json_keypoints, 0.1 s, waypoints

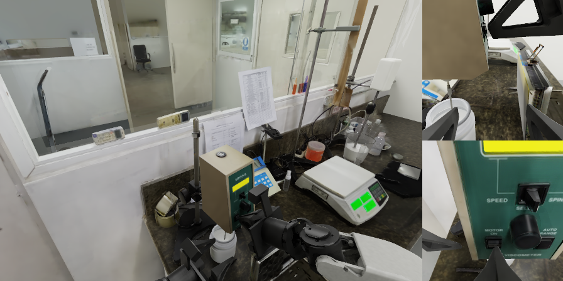R 524 -20 250, 69 56 -46, 63 -77 0, 0. L 488 36 177, 63 -77 0, -77 -63 0, 67. Base. Camera 150 59 690, 88 0 -48, 0 -100 0
{"right": {"points": [441.7, -87.9, 304.8, 518.0, -12.7, 249.9, 530.7, -28.2, 249.8]}, "left": {"points": [412.5, 129.1, 176.9, 454.6, 8.6, 177.2, 522.2, 63.8, 176.8]}, "base": [0.0, 0.0, 0.000]}

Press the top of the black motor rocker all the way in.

{"right": {"points": [443.7, -85.6, 305.9, 520.0, -10.8, 250.4, 532.6, -26.3, 250.5]}, "left": {"points": [412.9, 129.1, 177.1, 454.1, 8.1, 177.8, 522.5, 63.4, 176.9]}}
